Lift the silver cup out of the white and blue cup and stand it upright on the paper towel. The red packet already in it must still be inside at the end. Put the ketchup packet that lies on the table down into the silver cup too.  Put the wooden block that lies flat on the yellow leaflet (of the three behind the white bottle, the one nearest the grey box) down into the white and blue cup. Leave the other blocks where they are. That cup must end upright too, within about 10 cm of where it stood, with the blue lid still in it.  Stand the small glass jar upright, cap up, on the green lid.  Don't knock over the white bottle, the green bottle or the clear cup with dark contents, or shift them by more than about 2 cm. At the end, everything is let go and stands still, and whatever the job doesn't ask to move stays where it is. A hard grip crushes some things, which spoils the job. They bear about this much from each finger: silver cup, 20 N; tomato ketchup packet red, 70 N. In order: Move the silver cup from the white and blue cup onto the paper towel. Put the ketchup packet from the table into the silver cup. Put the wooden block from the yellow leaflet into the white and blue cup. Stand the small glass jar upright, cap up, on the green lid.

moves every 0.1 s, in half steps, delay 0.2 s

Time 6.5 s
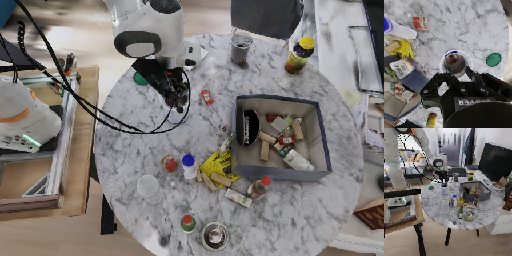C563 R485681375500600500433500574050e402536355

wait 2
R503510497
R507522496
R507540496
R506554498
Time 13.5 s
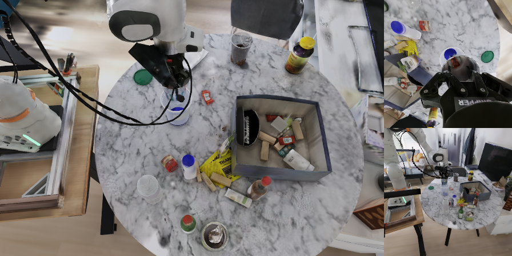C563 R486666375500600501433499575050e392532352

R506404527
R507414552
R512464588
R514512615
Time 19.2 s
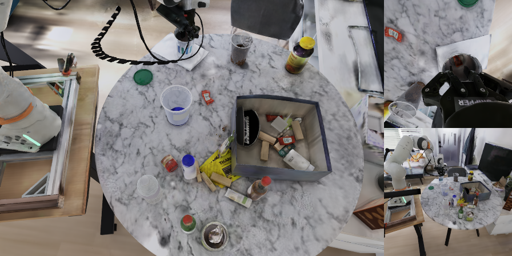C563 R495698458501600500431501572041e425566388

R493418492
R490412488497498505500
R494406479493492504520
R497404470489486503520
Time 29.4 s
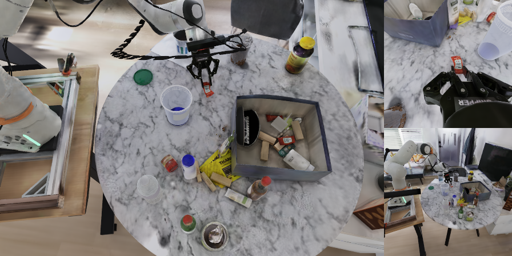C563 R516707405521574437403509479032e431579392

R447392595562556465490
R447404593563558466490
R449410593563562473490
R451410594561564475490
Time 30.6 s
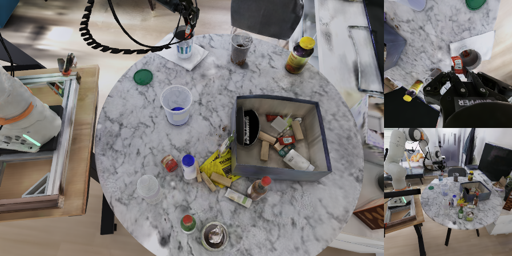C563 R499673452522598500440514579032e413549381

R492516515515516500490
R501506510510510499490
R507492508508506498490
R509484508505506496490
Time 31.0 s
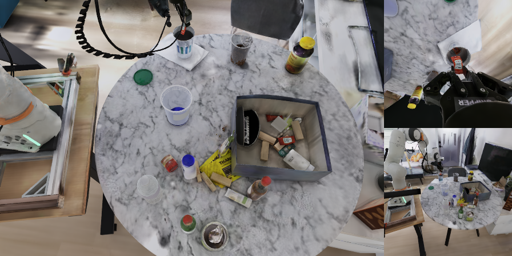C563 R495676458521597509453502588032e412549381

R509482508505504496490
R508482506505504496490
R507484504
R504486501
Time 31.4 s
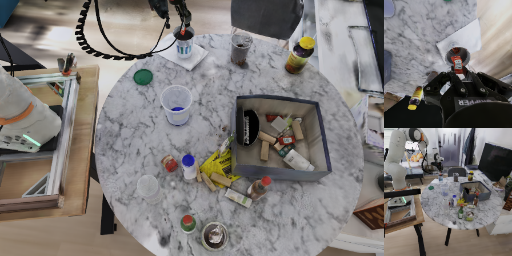C563 R495677458522597510454501589032e413550382

R504488499
R499492498
R498496499
R496500499
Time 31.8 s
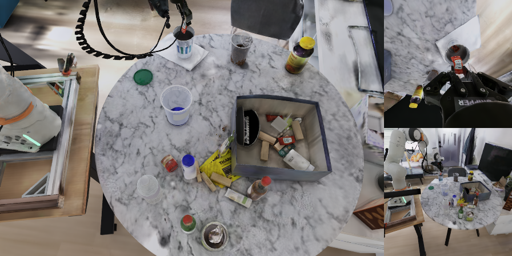C563 R496675459523597512455500589032e412549381

R495502497
R497502497
R499502496
hold
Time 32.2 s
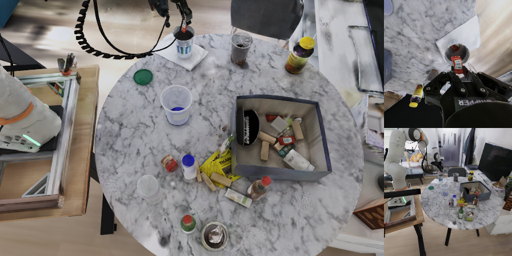C563 R496675459523597512455500589032e412549381

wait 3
R486498502
R472498504499498502490
R474498504
R482498503
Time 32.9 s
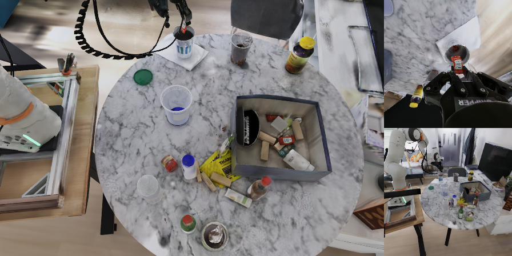C563 R495675459523597512455500589032e412549381

R490498501
R496498499
hold
hold
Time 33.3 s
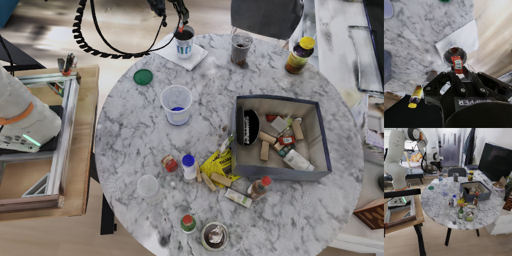C563 R493675459523597512454500589032e411548381

R497526497
R498550494
R499580496
R507600502
R512608507
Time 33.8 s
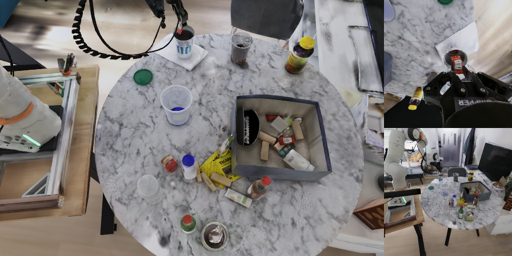C563 R491677458521597511455500589032e411549382

R516606510
R517588514503498495490
R519570515502498493490
R524544516500498494490
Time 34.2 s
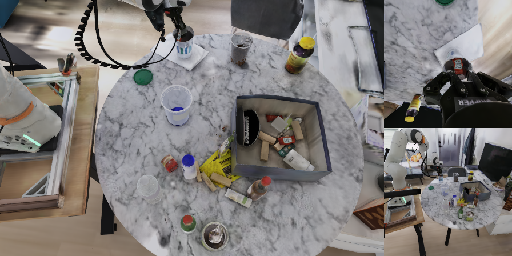C563 R490689457520597511456499590032e415553385

R524526518500498494490
R524514518500498494514
R524510516500496494511
R521512513500496494511
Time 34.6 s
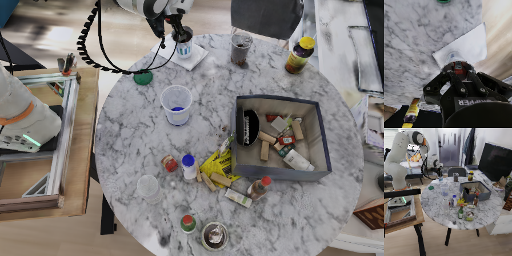C563 R489696457520597511456499590032e417557388

R520514511500496494505
R517514509
R511512509
R506508507
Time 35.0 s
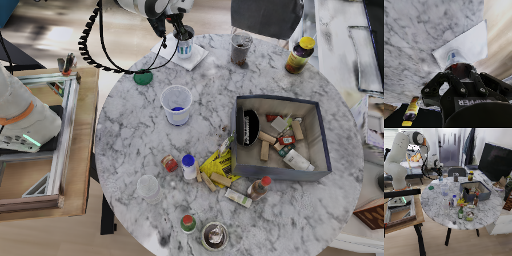C563 R491696458521597511455500590043e417558388

R504502505
hold
R500494500
R497496497
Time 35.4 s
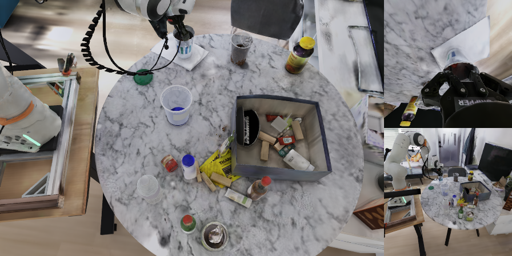C563 R492698459523597512455500589043e418560389

R497496497
R497496497
R497496497
R497496497
R497496497
R497496497
R497496497
R497498497
R497498497
R497498497
R496498495
R496498495
R497498497
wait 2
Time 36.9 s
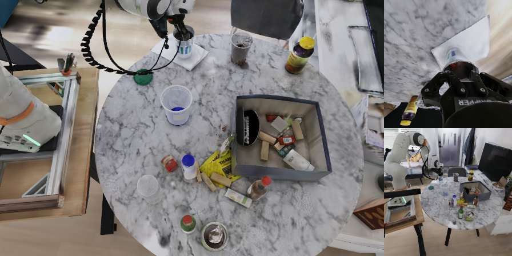C563 R492697459523597512455500589043e418559389

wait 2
R500480500
R500460500
R500440500
R495428497
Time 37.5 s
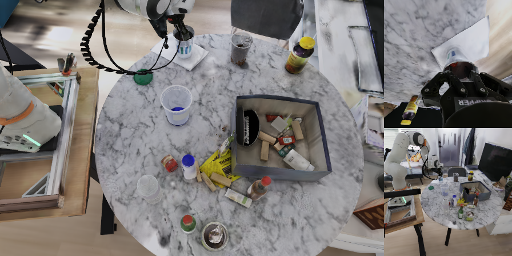C563 R492696459523597512455500589043e418558389

R494416493499500502494
R491408492499500504494
R493402475500502506500
R496400459500504506500
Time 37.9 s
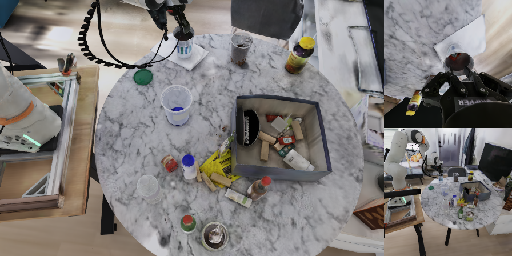C563 R494686459525596511456501590039e414553385

R503416426500508508500
R509434399503512510500
R515464368503516511500
R519488348503518511500
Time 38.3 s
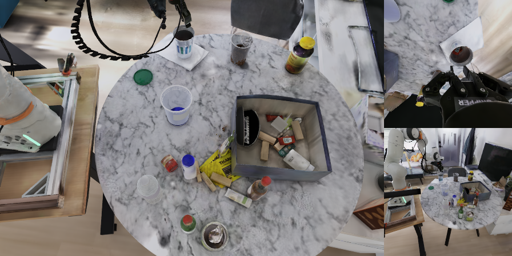C563 R495673454525596510459501591037e410547379

R520504337502520512500
R523512334503522511500
R526514338503522511500
R529514339505522509500
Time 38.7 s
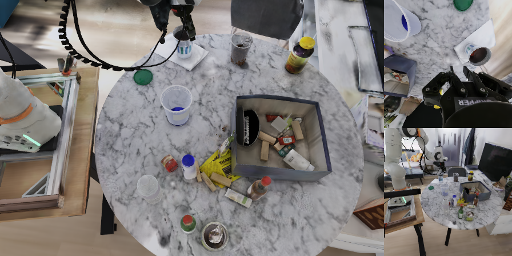C563 R500669432522597507470500595037e407541370

R532514342504522507500
R534512342504522507500
R536512343504522507500
R538512342504522507500
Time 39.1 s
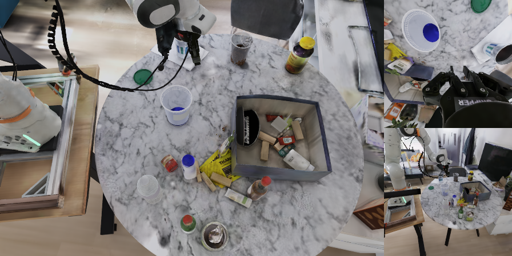C563 R506672401517598504486499599037e408539362

R538514342504522507500
R539516344504522507500
R541520346504522507500
R548524346504522507500
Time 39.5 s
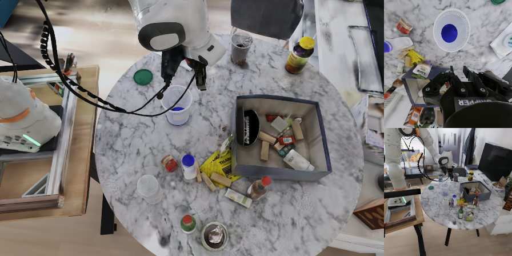C563 R511673375515599501500498600037e409539356

R553526344502522508500
R562528344502522508500
R564530343502522506500
R566532344502522506500
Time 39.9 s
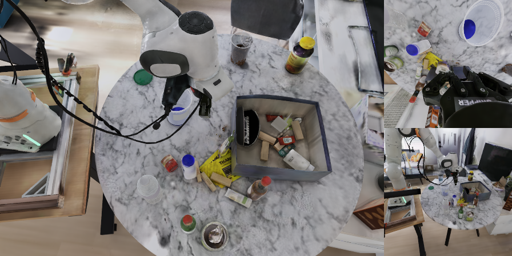C563 R515675349513599499514499599037e412541351

R567540348504522505500
R566546353504522505500
R564568374504518505500
R560586394504514505500
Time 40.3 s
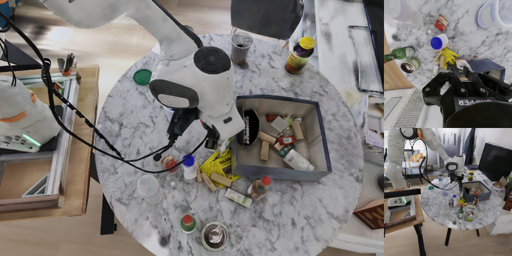C563 R520677323510599497529500596037e419545346

R551610434503506503500
R545626463
R542630485
R541630496
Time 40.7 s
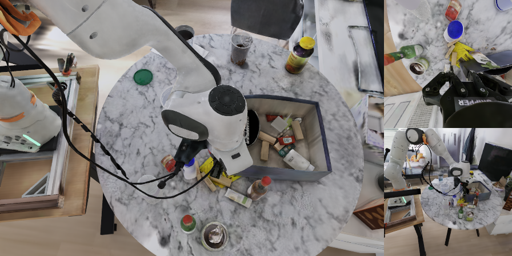C563 R524685308507600495537502593037e427552341

R540618501505498496500
R537606499505498494500
R537574497505498494500
R534548496505498494500
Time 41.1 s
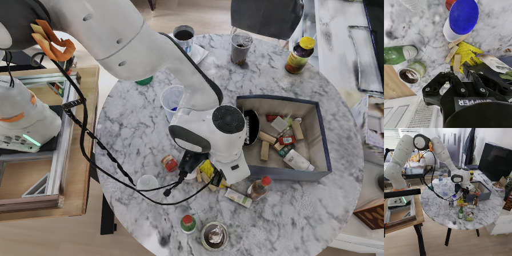C563 R525703306505600495537503593037e436563340

R533526498507498494500
R529516500507498494500
R527514500507496494500
R523516501507496496500
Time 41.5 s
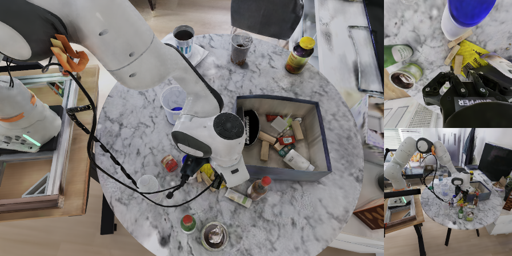C563 R526709306505600494538503593037e439568339

R519516501505496496500
R514514498
R508510500
R504504501
